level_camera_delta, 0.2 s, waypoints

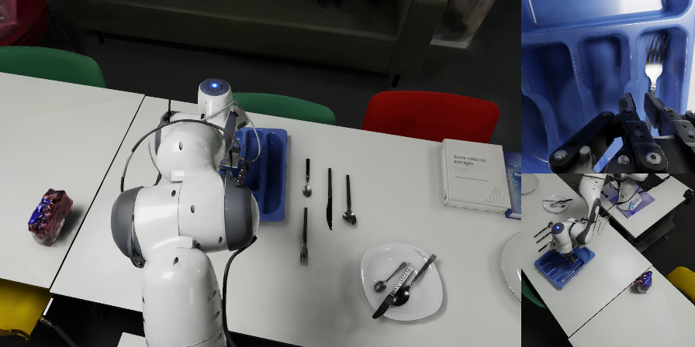R -125 1025 709, -6 100 5, -99 -6 15, 19. Camera 1110, 0 84 55, 100 0 0

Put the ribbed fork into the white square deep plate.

R487508518496500496499
